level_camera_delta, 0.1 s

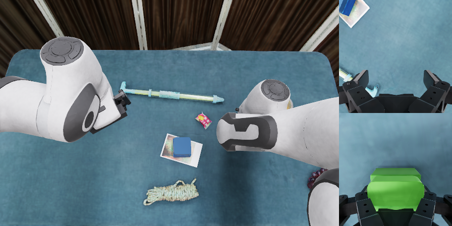R 263 832 253, 0 100 0, -25 0 -97, 60. L -173 651 234, 1 100 0, -86 0 -51, 85. Camera 854, 1 93 36, 100 -1 0

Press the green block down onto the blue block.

R500500500500500500460 L500500500500500500501
